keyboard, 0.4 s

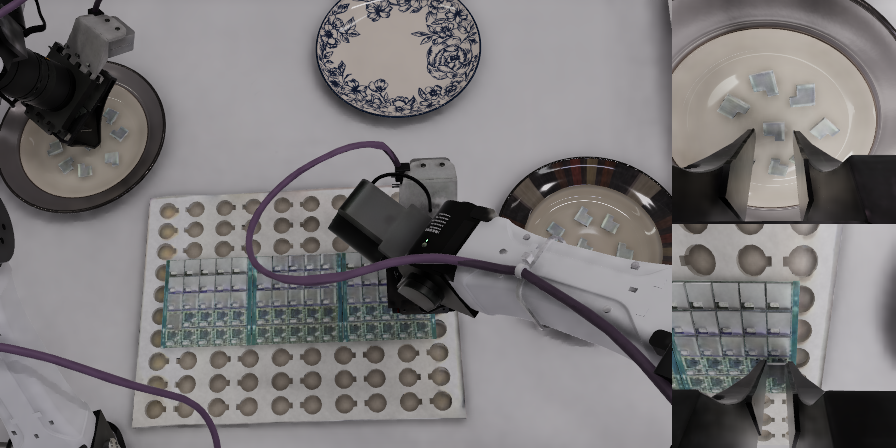R 34 810 228, 0 94 35, 100 0 1, 16. L -391 820 461, 24 94 25, 76 -2 -65, 30. Camera 854, -7 93 36, 100 8 0

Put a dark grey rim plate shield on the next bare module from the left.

R> s1 x5 L> f2
